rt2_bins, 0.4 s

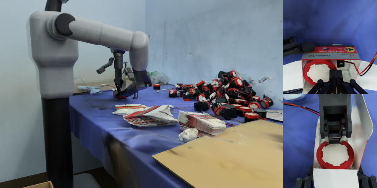R 401 121 21, -1 90 -44, 100 1 0, 58. L 399 165 49, 0 0 -100, -1 100 0, 1. Camera -222 -1248 314, 48 86 -18, 87 -48 0

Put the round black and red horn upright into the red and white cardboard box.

0 128 128 128 128 128 128 74 126 128 143 127 129 128 244
